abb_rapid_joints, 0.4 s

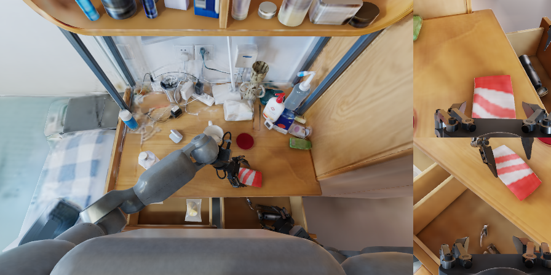R joints -39 2 -85 132 39 -3 41, 122 -244 29, 43 23 -87, 65 -75 13, 69. L joints 43 -77 24 -88 21 25 61, 270 -183 17, -16 -68 -72, -97 23 1, 89. Camera 113 -7 834, 38 0 -93, 1 -100 0
T_ROB_R: MoveAbsJ [-39.1,1.8,-85.4,132.4,39.0,-2.8,41.1], vmax, fine, tool0;
T_ROB_R: g_MoveTo 69.4;
T_ROB_L: MoveAbsJ [43.4,-77.1,24.2,-87.7,20.7,24.6,60.7], vmax, fine, tool0;
T_ROB_L: g_MoveTo 89.0;

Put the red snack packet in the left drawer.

T_ROB_R: g_MoveTo 70.2;
T_ROB_L: MoveAbsJ [43.4,-77.2,24.4,-86.5,20.8,23.6,60.1], vmax, fine, tool0;
T_ROB_L: g_MoveTo 89.4;
